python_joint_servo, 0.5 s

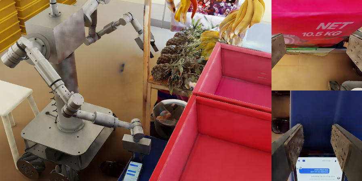R joints -39 80 30 -46 76 59 -66, 534 -209 414, -2 13 -99, 99 13 0, 35. L joints 93 112 -86 -135 8 93 -12, 377 441 711, 58 2 -82, 0 -100 -2, 78. Camera 1045 -1422 1849, -32 74 -59, 92 39 0
right.servo_j([-0.672, 1.389, 0.527, -0.811, 1.333, 1.032, -1.144])
right.gripper.move(0.035)
left.servo_j([1.622, 1.951, -1.499, -2.362, 0.139, 1.629, -0.205])
left.gripper.move(0.078)

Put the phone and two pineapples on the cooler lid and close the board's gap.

right.servo_j([-0.697, 1.343, 0.528, -0.840, 1.349, 1.023, -1.150])
right.gripper.move(0.034)
